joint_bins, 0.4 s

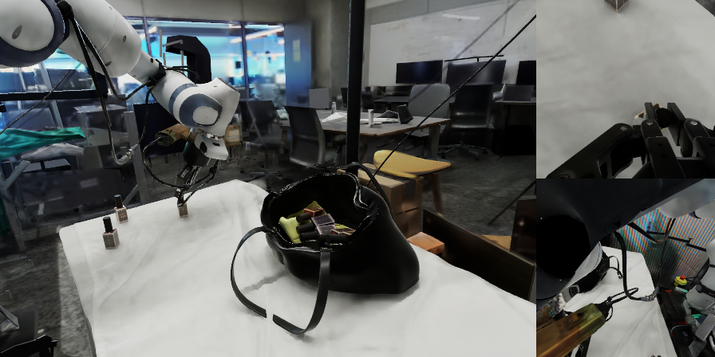R joints 23 46 4 -76 26 109 54, 567 401 75, -38 33 -87, 65 76 0, 17. Camera 317 -473 397, 51 80 -32, 83 -55 -4

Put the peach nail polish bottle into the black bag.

126 92 125 100 119 125 120 0
